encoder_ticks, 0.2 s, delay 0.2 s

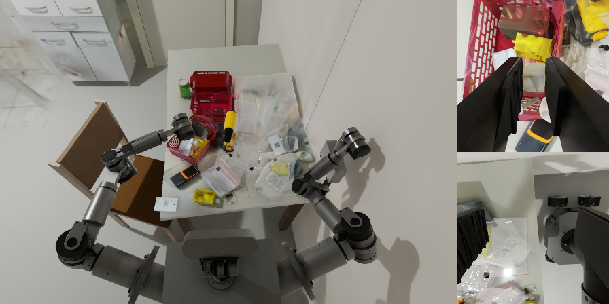R joints 155 -93 -37 -113 -75 148 14, 340 -443 229, -5 1 -100, -100 1 5, 72. L joints 2 80 -26 -60 -62 81 -41, 597 110 206, 40 -9 -91, -44 -89 -10, 18. Camera -148 -11 1242, 53 -3 -85, -4 -100 1
3816,994,1626,759,1195,3736,2206,72,2075,2954,1756,1369,1345,2968,1585,18

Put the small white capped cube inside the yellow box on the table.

3816,994,1626,759,1195,3736,2206,72,2075,2958,1767,1361,1333,2971,1613,0
